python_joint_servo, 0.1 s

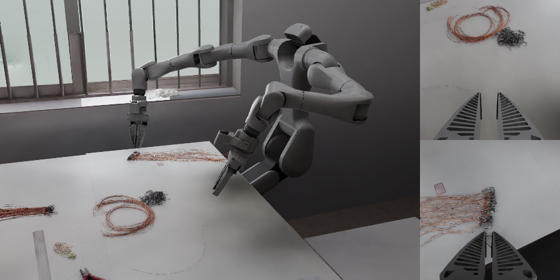R joints -7 -50 -90 -51 28 -19 67, 635 -350 35, 16 32 -93, 90 -44 0, 12. L joints 85 79 -6 -120 -99 71 18, 476 327 89, 43 -17 -89, -37 -93 0, 33. Camera 987 1695 809, -31 -89 -34, -94 33 0
right.servo_j([-0.122, -0.879, -1.576, -0.883, 0.487, -0.339, 1.170])
right.gripper.move(0.012)
left.servo_j([1.492, 1.384, -0.101, -2.089, -1.730, 1.234, 0.322])
left.gripper.move(0.033)

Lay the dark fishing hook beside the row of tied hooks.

right.servo_j([-0.119, -0.876, -1.574, -0.879, 0.493, -0.338, 1.172])
right.gripper.move(0.009)
left.gripper.move(0.034)
